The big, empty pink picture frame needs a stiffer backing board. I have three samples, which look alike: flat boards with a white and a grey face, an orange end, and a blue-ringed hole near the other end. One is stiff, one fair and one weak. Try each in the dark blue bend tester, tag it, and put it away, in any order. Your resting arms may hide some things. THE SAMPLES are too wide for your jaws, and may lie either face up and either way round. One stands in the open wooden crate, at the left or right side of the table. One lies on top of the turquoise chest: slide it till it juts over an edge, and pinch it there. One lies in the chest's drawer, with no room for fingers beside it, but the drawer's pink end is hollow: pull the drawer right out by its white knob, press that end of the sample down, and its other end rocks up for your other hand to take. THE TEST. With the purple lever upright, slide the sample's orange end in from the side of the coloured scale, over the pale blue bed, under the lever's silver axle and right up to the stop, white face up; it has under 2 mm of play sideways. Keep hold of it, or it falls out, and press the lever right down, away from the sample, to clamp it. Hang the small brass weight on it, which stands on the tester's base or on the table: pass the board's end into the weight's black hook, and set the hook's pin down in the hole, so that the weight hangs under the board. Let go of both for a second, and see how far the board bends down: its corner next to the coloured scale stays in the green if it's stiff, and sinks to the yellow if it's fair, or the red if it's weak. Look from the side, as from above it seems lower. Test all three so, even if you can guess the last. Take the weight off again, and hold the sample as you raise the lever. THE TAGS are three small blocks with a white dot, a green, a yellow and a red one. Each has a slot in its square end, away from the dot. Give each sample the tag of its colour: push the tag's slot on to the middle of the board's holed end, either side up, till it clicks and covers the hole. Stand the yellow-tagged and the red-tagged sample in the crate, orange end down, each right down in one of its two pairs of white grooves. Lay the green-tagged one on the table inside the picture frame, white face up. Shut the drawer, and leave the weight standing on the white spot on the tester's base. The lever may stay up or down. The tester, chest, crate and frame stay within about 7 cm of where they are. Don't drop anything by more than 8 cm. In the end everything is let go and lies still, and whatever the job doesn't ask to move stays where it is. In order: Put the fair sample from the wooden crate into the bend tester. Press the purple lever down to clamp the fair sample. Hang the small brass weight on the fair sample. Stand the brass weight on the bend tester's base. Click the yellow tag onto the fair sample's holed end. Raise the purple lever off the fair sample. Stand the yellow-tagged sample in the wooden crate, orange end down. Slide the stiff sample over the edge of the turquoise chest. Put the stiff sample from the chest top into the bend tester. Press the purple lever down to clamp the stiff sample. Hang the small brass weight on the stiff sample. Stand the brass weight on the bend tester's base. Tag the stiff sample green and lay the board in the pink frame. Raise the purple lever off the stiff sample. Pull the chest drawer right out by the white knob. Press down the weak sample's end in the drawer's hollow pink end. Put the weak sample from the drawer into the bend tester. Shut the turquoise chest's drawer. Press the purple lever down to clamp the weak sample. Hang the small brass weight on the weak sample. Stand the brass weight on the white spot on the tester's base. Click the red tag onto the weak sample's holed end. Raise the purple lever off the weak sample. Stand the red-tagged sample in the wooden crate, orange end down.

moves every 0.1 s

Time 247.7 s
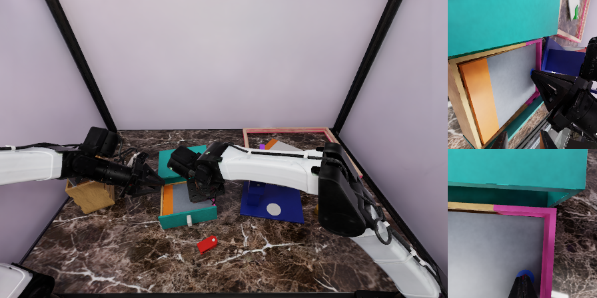C540 R486632347491591541597498525000 L455615342576563517562422510028

R499514498
R499517497499502499500
R499517496
R499516497
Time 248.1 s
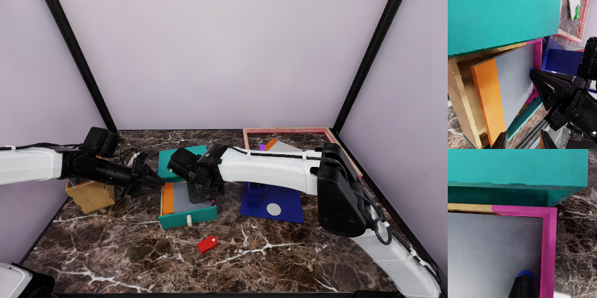C540 R485633347491591541597499523000 L455615342576563517562423510028

R499516497
R500515497
R500515497
R500514497
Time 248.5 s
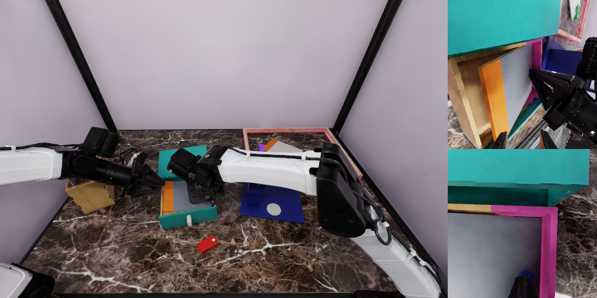C540 R485634347491590542597499523000 L455615342576563517562423510028

R500514496
R500513497
R500510497
R501505498
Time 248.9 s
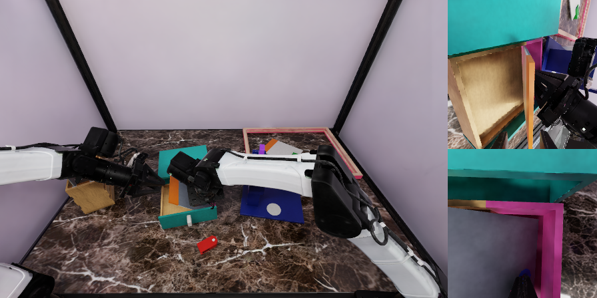C540 R485636347493591542597498523000 L455615342576563517562423510028

R500502497
R500502497
R499502497
R500502497
R500502497
R500502498
R500502498
R500502498
R500502498
R500502498
R500502498
R500502498
R500501498
R500502498
R500501499
R500502499
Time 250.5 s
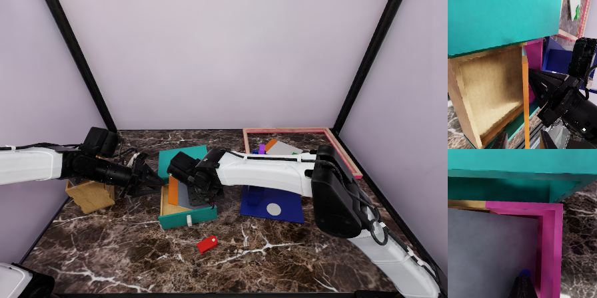C540 R485636347493591542597497523000 L455615342576563517563423510028

L507503502
L513507504499501500500
L517509506
L517508509
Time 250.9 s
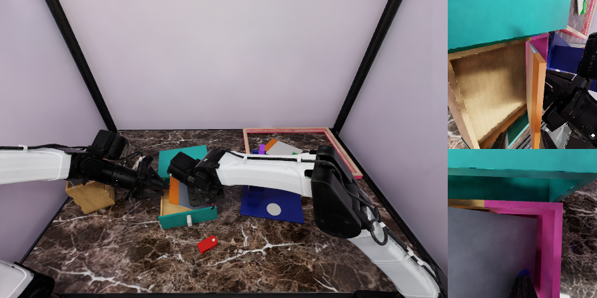C540 R486637347493591541597497523000 L458619341575565513564424512028

L514502512
L513500512503500499500
L514503510503500500500
R497500500 L515504509
